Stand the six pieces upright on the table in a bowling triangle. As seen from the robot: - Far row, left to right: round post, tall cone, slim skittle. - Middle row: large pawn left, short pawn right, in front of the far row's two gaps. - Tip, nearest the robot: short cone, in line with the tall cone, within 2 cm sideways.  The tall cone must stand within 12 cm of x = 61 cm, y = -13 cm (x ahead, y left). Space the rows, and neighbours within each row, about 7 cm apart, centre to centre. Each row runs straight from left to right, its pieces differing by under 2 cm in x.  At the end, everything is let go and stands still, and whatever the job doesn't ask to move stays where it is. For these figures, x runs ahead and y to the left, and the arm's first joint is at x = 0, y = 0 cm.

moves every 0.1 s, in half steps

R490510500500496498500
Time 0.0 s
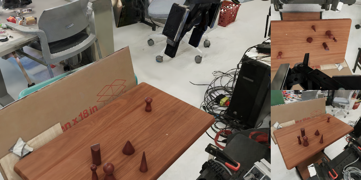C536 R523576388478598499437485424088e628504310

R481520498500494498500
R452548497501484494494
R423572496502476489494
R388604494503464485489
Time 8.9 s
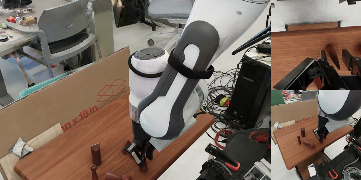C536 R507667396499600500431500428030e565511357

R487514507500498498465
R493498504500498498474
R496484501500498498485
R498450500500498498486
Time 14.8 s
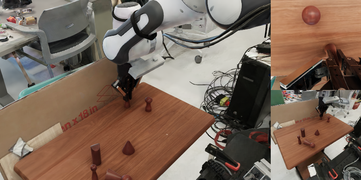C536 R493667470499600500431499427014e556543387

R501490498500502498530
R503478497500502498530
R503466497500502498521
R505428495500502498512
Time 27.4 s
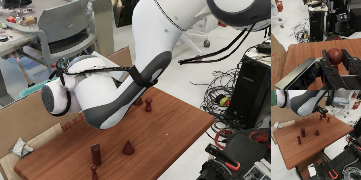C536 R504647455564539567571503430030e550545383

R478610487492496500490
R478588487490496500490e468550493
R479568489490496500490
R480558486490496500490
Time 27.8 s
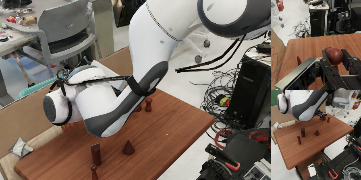C536 R503652456563538567572504430030e548550383

R484554483490498500490
R487556480487498499490
R489556480487498499490
R489558478487498499490
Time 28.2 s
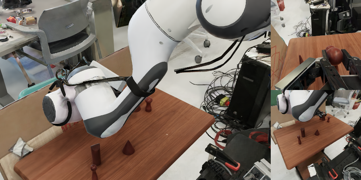C536 R502654456563539568572504431030e547550383

R491550480489500498490
R494534485491500498490
R496518493493500497490
hold
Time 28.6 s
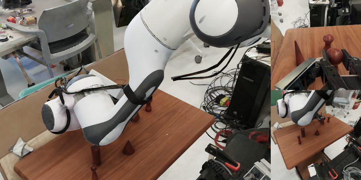C536 R501660453563541566572501431030e545553382

R501496504
R501494504
R502496501
R504498499
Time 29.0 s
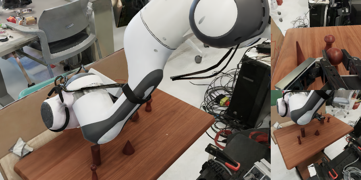C536 R501659453563541566572500431030e545554382

R503498497
R503498497
R503498497
R504498499
R503498497
R506506499
R508514498
R506516501
R504518501
R502516501
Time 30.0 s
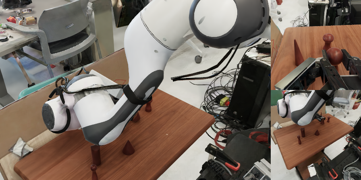C536 R501660453563541566572499431030e545554382

R500512502
R500510502
R499508504
R499508504
R499508504
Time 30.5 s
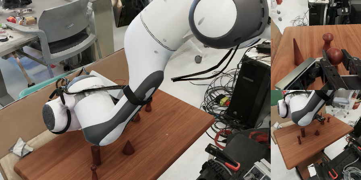C536 R502661453563541566573498431030e545554382

R499506502
R499504502
R499502502
R497502503
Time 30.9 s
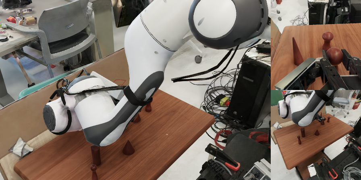C536 R502662453563542565572499431030e545554383

R497500503
R497500503
R497500505
R497498505
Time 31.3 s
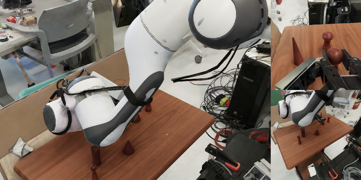C536 R502662453563541566572500431030e545555383

R497500503
hold
hold
hold
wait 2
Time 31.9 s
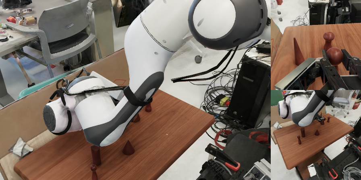C536 R502662454563541566572500431030e545555383

R500496500500500500540
R500492500500500500540
R500478498500500500540
R500464498500500500531
